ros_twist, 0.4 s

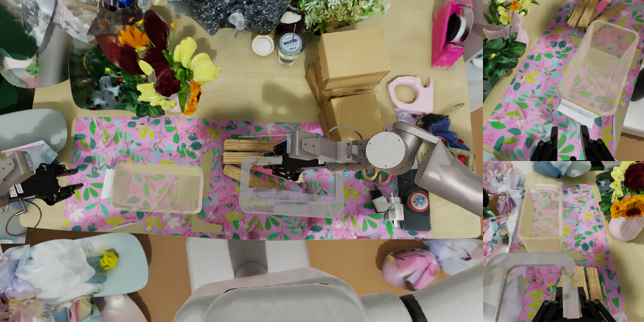R 311 -69 195, 18 78 -60, 98 -22 1, 18. L 343 371 171, 19 -68 -71, -96 -27 0, 29. Camera 162 17 973, 20 -3 -98, -15 -99 0

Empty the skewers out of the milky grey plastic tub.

right_twist: {linear: {x: 0.045, y: 0.075, z: -0.013}, angular: {x: 0.09, y: 0.04, z: 0.02}}
right_gripper: {position: 0.000}
left_twist: {linear: {x: 0.001, y: -0.001, z: 0.000}, angular: {x: 0.00, y: 0.00, z: 0.00}}
left_gripper: {position: 0.030}
